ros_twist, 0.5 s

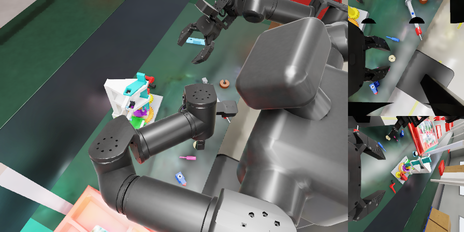R 400 -316 190, 40 58 -71, 83 -56 0, 107. L 211 -78 63, 0 -1 -100, -52 85 -1, 59. Camera 101 321 886, 25 -46 -85, -88 -47 0

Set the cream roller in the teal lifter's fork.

right_twist: {linear: {x: 0.000, y: 0.000, z: 0.000}, angular: {x: 0.00, y: 0.00, z: 0.00}}
right_gripper: {position: 0.108}
left_twist: {linear: {x: 0.000, y: -0.001, z: -0.022}, angular: {x: 0.01, y: -0.02, z: 0.00}}
left_gripper: {position: 0.060}
